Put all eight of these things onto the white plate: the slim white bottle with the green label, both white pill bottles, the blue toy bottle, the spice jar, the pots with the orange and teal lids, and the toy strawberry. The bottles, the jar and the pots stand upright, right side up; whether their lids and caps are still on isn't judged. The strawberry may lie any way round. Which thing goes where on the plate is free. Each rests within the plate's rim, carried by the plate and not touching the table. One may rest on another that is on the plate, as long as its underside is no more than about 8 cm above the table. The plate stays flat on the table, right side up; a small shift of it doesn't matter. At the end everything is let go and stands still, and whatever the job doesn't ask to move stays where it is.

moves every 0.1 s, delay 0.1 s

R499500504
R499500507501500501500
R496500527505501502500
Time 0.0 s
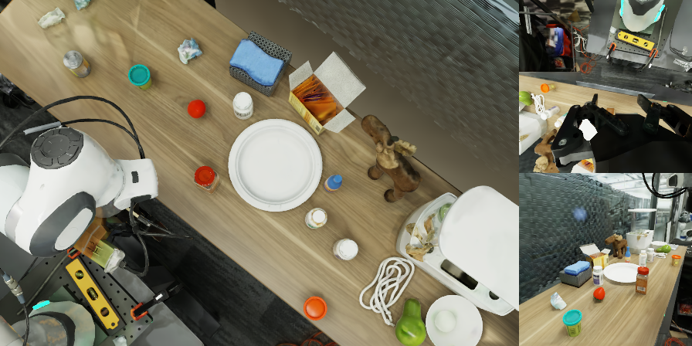C580 R447755266512596476417523551083e368661190

R493500547509501504500
R490499573513502506500
R488498590516503508500
R487499601515504508500
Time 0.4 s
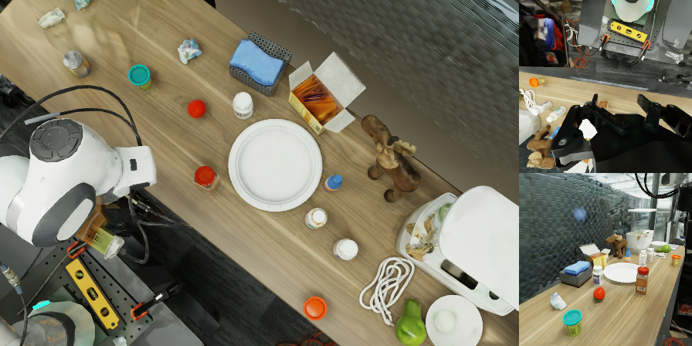C580 R444755281508599487416514553083e373659194

R488500606513504508500
R488501608509505507500
R488501610506505506500
R488501611503505504500
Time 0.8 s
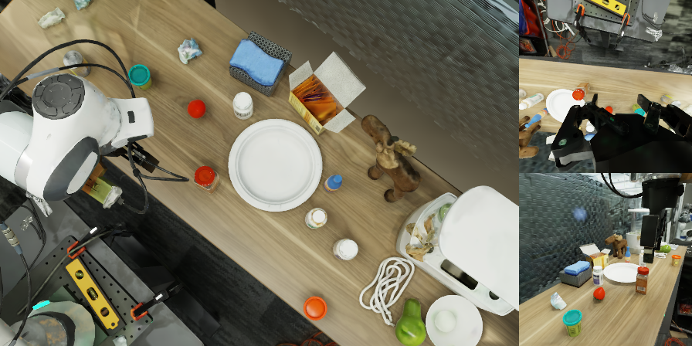C580 R440755305503600498417504556083e382657205

R488501612501506504500
R490503607500505503500
R493504602499505502500
R497518580498504501500
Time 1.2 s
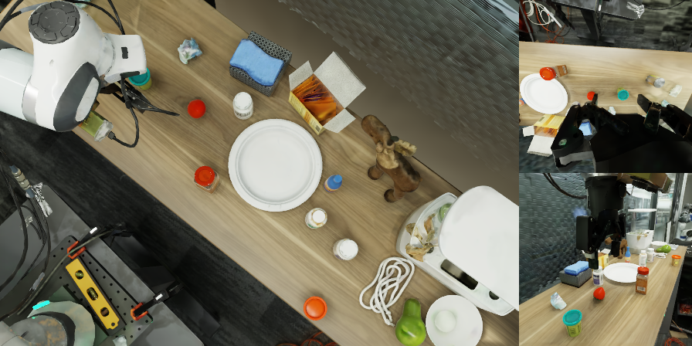C580 R435755335501600502420500559083e395659224

R499531560497504501500
R502546536497503501500
R503555521
R504545513
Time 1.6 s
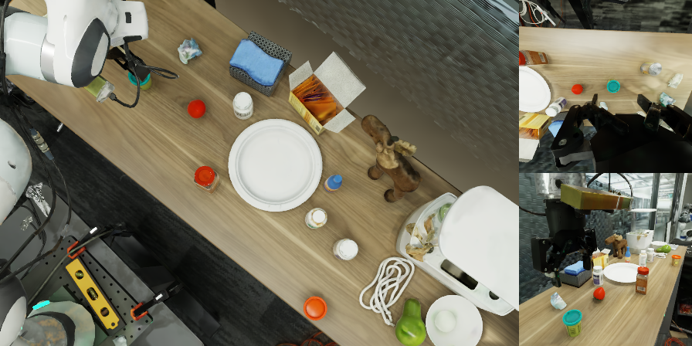C580 R433767352499600500421499562083e405665240

R504532509
R503515505
R502504503
R502498502
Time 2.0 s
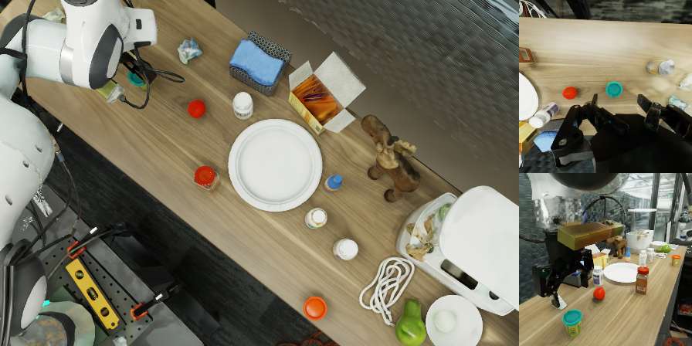C580 R434776353498600499421499562083e408668244

R502496502
R502496502
R503496502
R502497501
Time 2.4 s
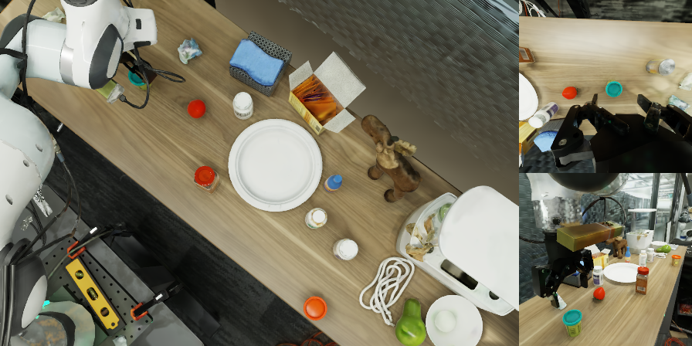C580 R434776354498600499422499562083e408669244

R502497500
R502497500
R502497499
R501498499
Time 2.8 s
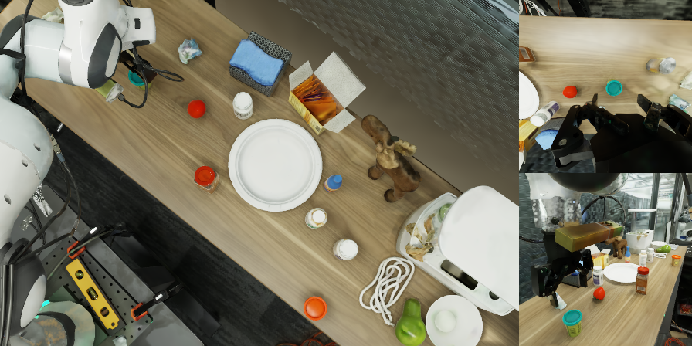C580 R434776354500600500422500562083e407668244

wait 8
R500502499
R499502499
R499515500
R500528500
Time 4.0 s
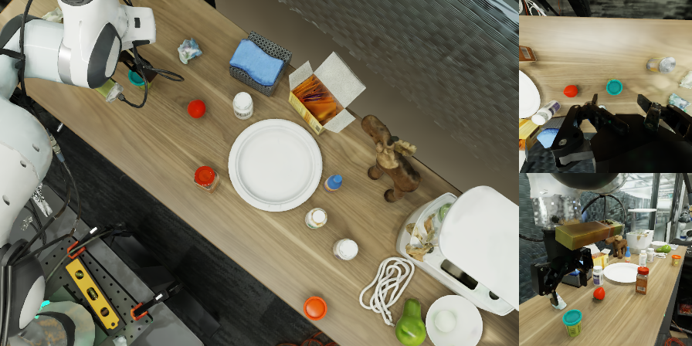C580 R434776354500600500422500562083e408669245

R500546504
R501560509
R501555510
R500544510
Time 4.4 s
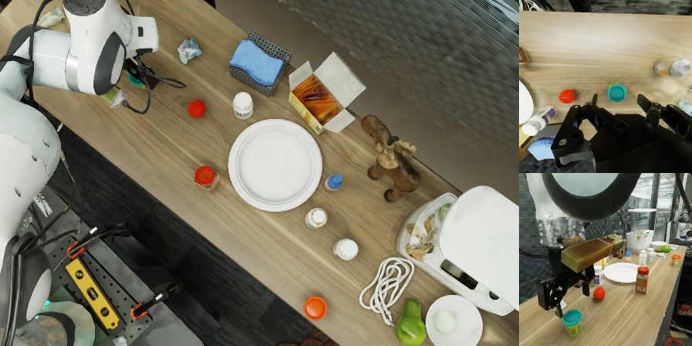C580 R434786353500600499422501562083e409670247

R501525509502500500493
R501511508502500500493
R501503507502501499491
R501500507
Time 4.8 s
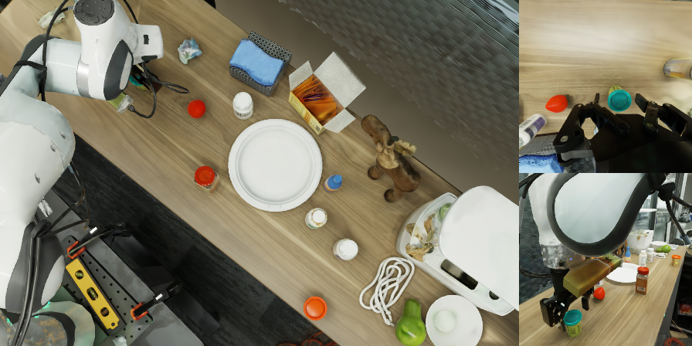C580 R434795354499600498421500562076e411674251

R501501507502501499492
R501501506
R501501505501500500493
R501502503
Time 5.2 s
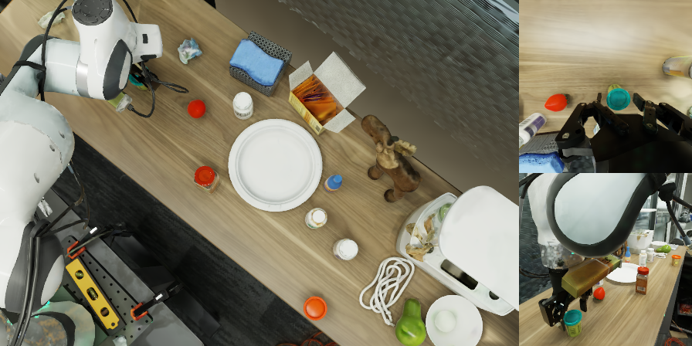C580 R434794355500600500422500562067e411674251

R501502502500500500493
R501503502
R501503502500500500460
R500502502500500500460
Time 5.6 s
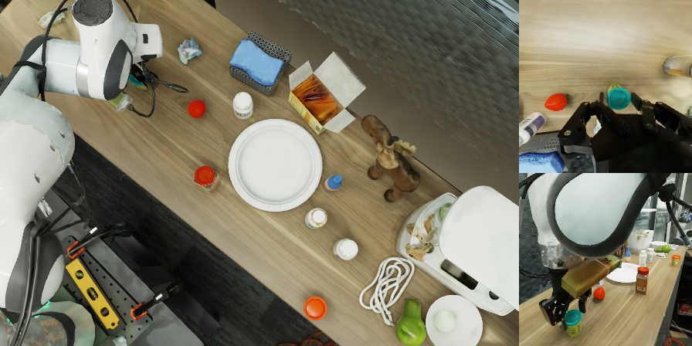C580 R434795355500600500422500562057e411674251

R500501502500500501460
R500500501500500501460
R500500501500500500460
R500500500500500500460
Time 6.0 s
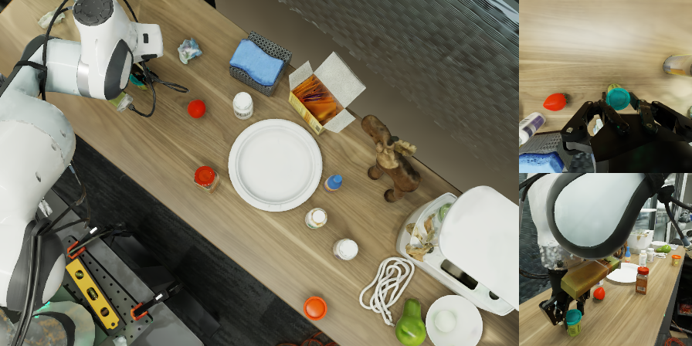C580 R434795355500600500422500562050e411674252

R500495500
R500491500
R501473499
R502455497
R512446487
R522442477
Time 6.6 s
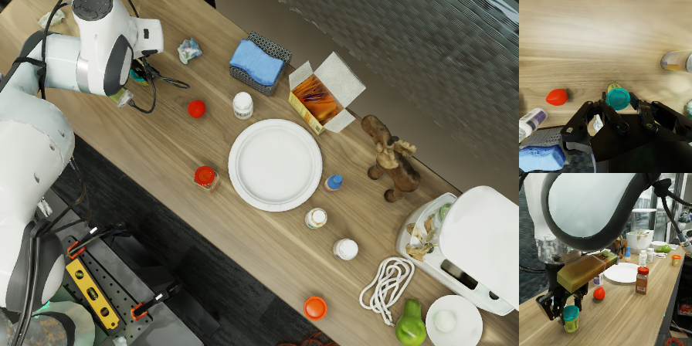C580 R436789357501600501422501563050e411673250

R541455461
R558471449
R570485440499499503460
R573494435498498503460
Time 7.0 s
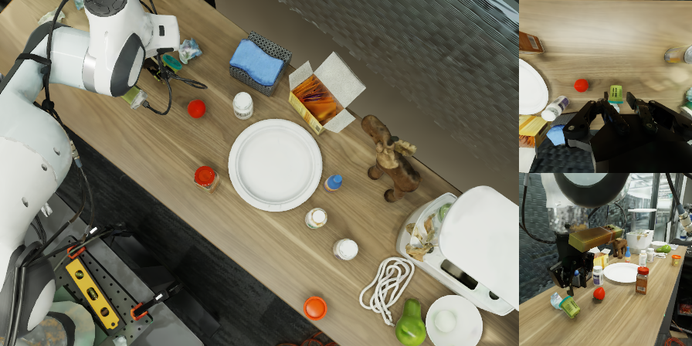C580 R450779351503600501423501563039e411669244

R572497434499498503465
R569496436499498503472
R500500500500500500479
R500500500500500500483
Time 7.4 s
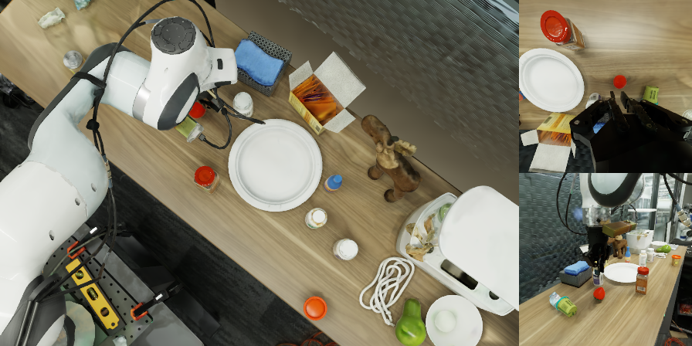C580 R477779333502600499424502564008e416669240

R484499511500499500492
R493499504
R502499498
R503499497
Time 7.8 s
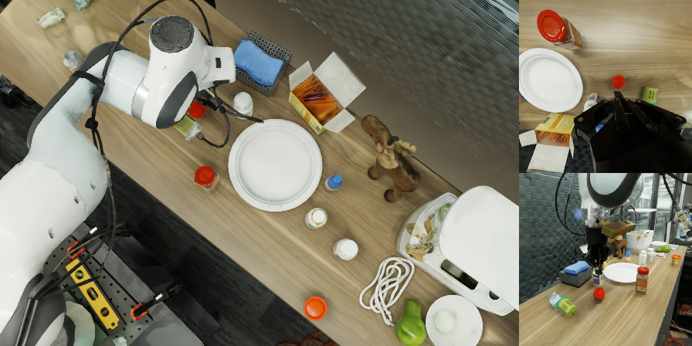C580 R472779336502600500423502564000e415669240

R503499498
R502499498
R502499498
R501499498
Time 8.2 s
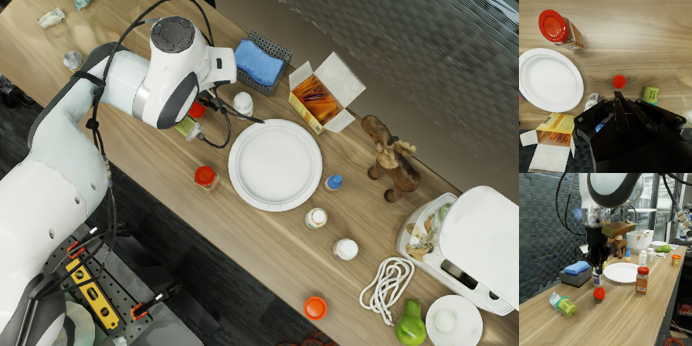C580 R473779336502600499423502564000e416669240

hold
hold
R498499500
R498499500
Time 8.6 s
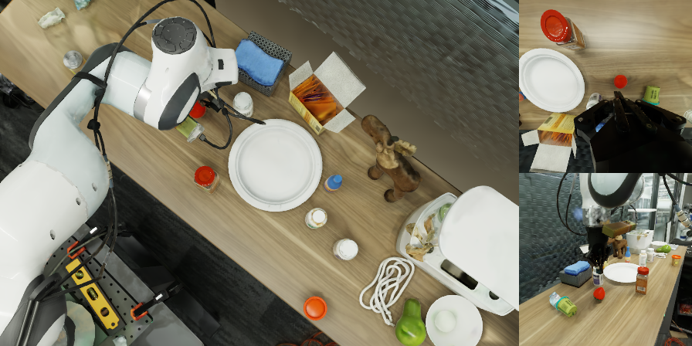C580 R473779336502600499423502564000e416669240

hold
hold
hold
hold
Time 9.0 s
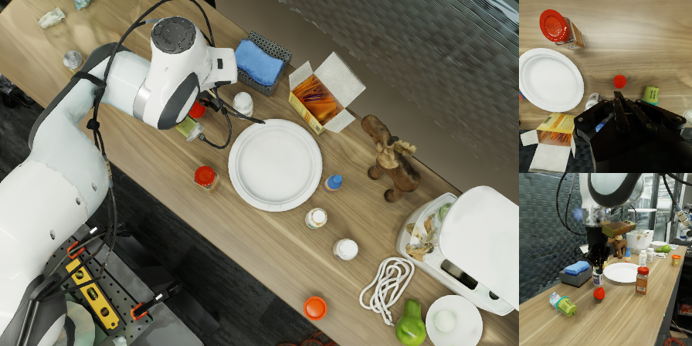C580 R473779336502600500423502564000e416669240

R498499501501500501540
R496499503501500502540
R486499515501500502540
R476499527501500502540
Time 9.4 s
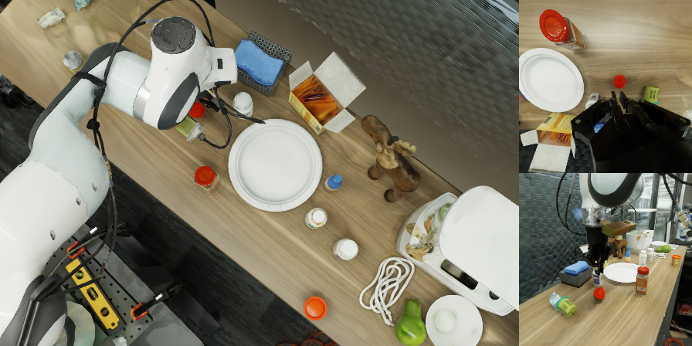C580 R473779336502600500423502564015e416669240

R461500545501501502540
R450502559500502502540
R449505561499502502537
R453507558498502502529
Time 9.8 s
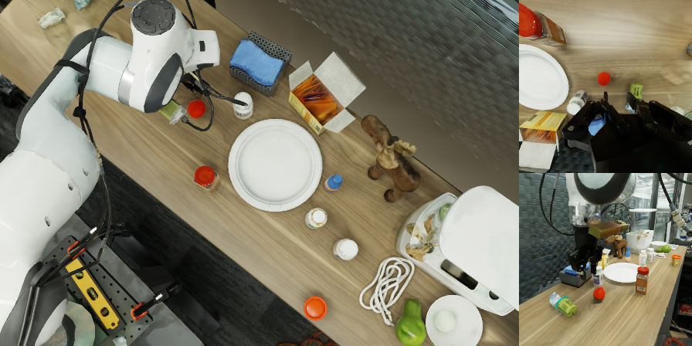C580 R462778347501600502423499564048e415670243

R469517543497502501521
R483525529497502501513
R495534516498502500505
R500539508
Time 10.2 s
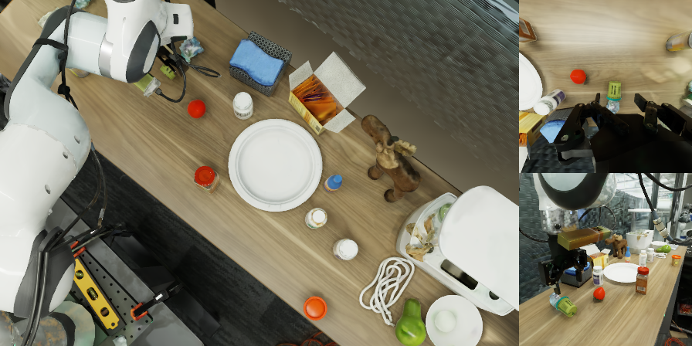C580 R451782360500600501423499564073e415676251

R502532506
R502524506
R501514505
R501507505
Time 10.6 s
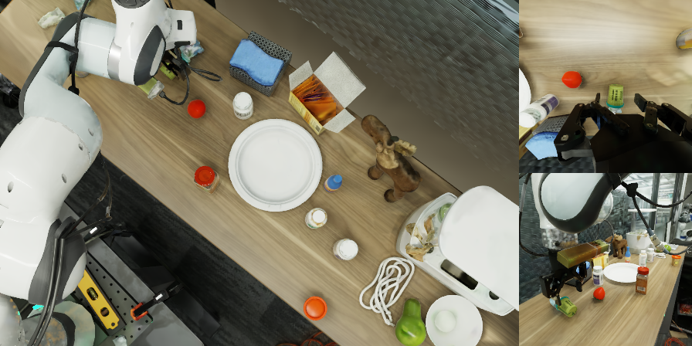C580 R451791360499600500423499564073e417679254

R501503505
R501502505
R501502504
R501503504
R500503503
R500503503
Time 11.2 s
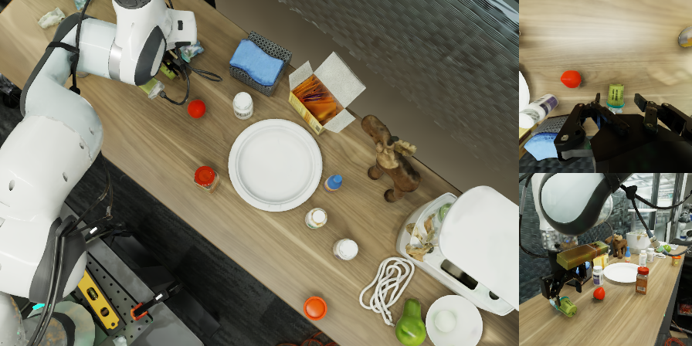C580 R451791361500600500424500565073e417679255

R500502502
hold
hold
hold
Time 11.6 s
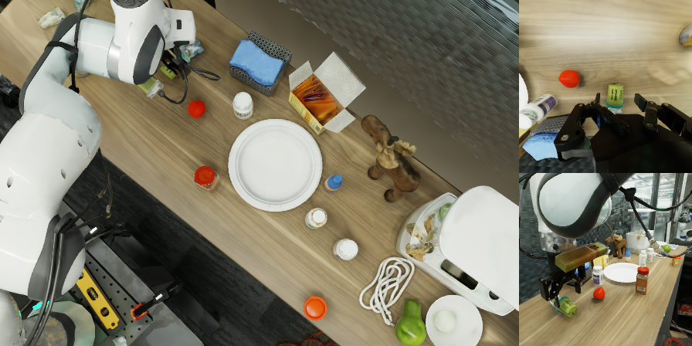C580 R451791361500600500424500565073e417679256

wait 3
R499502500
R499504500
R499512500
R499519501
R499526501
R499529500
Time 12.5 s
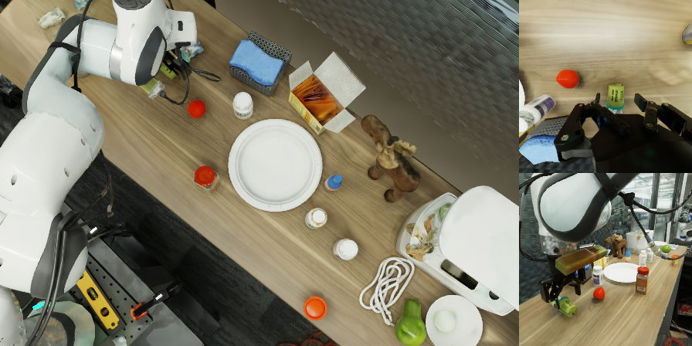C580 R451795362500600500424500565073e418681257

R499524500
R499516499
R499508499500500500494
R499502499500500500494
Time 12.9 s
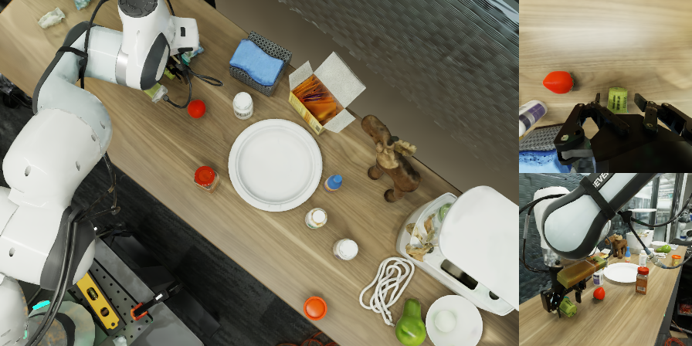C580 R451801362500600500424500565072e419683259

R499499499500500500491
R499499499500500500495
R499499499500500500491
R499499499500500500494
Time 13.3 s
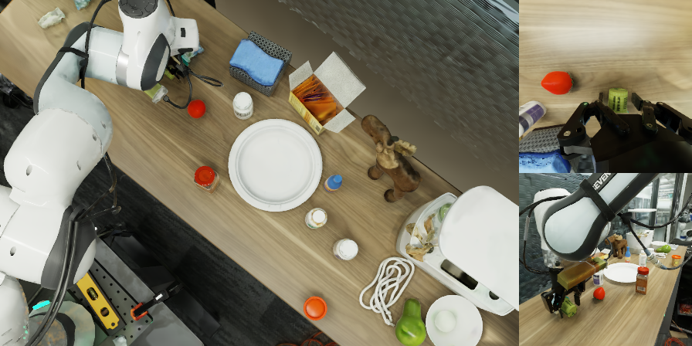C580 R451802362499600500424500565060e419684259

R499499499500500500491
R499499499500500500494
R499499499500500500460
R500500498500500500460
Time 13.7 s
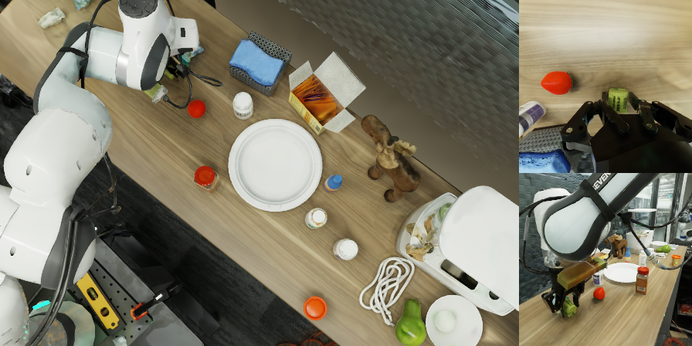C580 R451802362499600500424500565048e419684259

R500499498500500500460
R500499498500500500460
R500499498500500500460
R500499498500500500460
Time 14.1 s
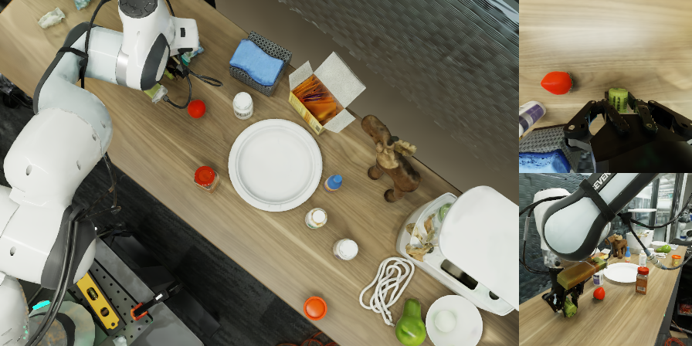C580 R451802362499600500424500565040e419684259

R500493498
R500488498
R496477493
R491467487
R476470468498500501490
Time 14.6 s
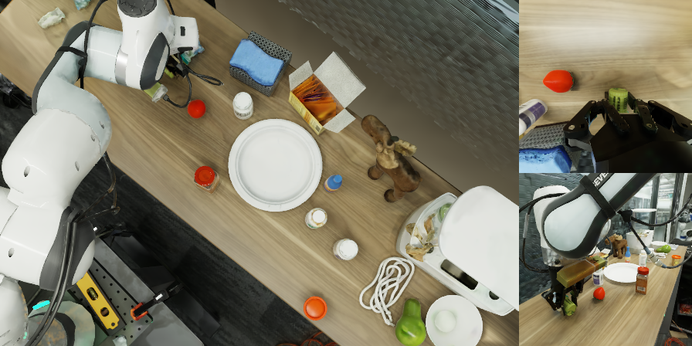C580 R452799363501600501424500565040e418681257

R461477449497500502490
R447486431497500503490
R440491421497501502490
R446493426
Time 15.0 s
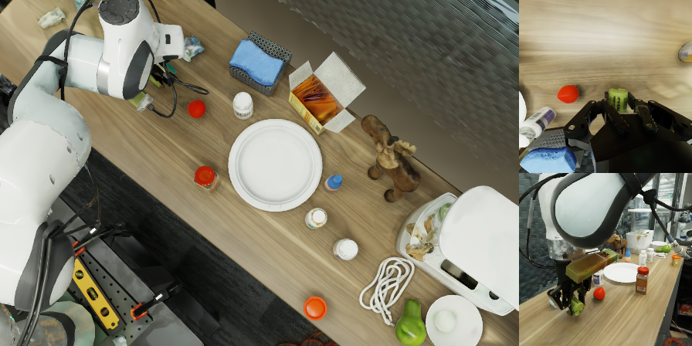C580 R441795350499600499424500564040e412673250

R454494434
R469501453
R481509469
R490513483
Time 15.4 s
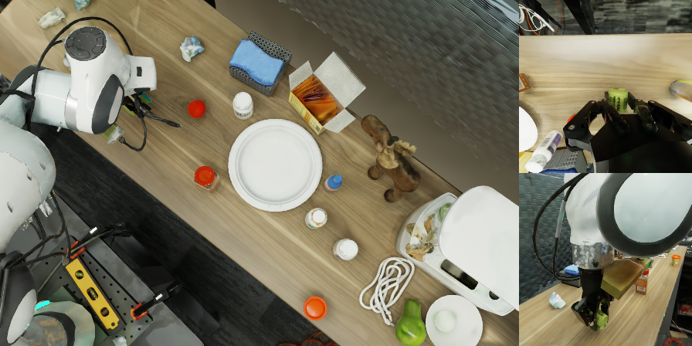C580 R430795335499600497424501565040e406666241

R494514492
R496512497
R498511500
R499511501
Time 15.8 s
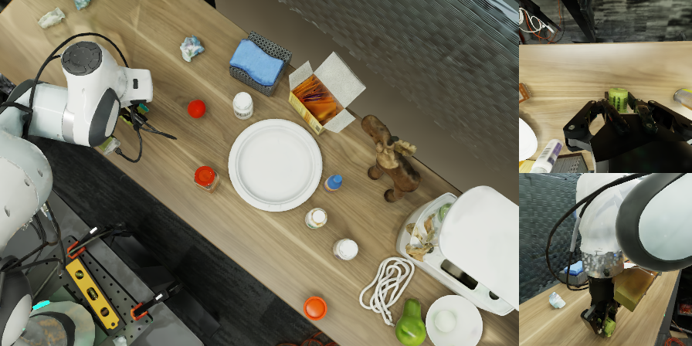C580 R429799332499600498424501565040e405665240

R499511502
R500510502
R500508502
R500506502500500501533
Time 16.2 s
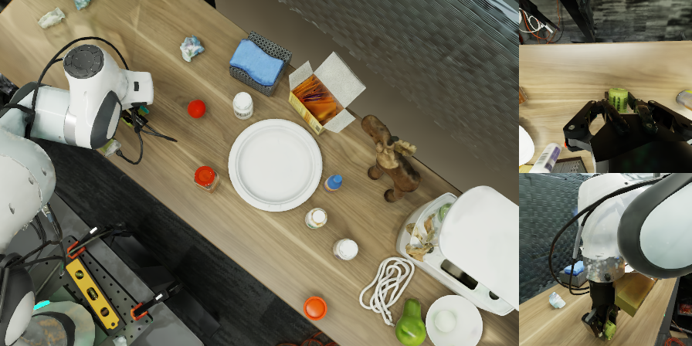C580 R428801332499600498424500565040e405666240

R500504502500500501533
R500502502500500501532
R500502503500500501525
R500498503500500501517
